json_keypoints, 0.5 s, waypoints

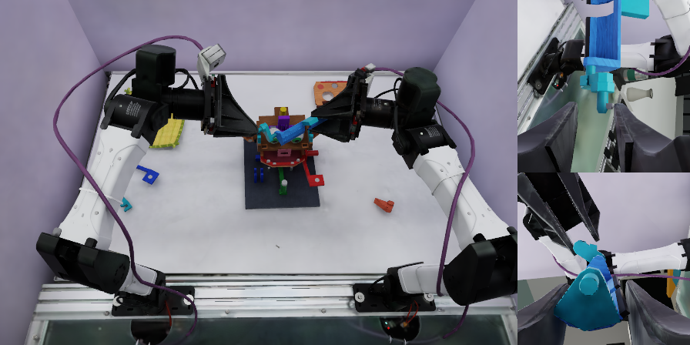R 281 -77 379, 23 97 -7, -6 -6 -100, 38. L 247 58 398, 9 -97 -23, -36 -25 90, 27. Camera -164 54 954, 49 -2 -87, -2 -100 1
{"right": {"points": [254.0, -193.6, 387.3, 283.1, -75.4, 408.1, 279.8, -78.7, 350.2]}, "left": {"points": [236.7, 174.7, 425.9, 238.6, 52.6, 419.7, 255.8, 64.2, 377.0]}}

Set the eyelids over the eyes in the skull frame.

{"right": {"points": [253.9, -193.6, 387.5, 281.9, -76.5, 389.3, 280.8, -77.6, 369.4]}, "left": {"points": [234.1, 202.8, 434.8, 236.0, 80.6, 429.0, 253.5, 92.0, 386.7]}}
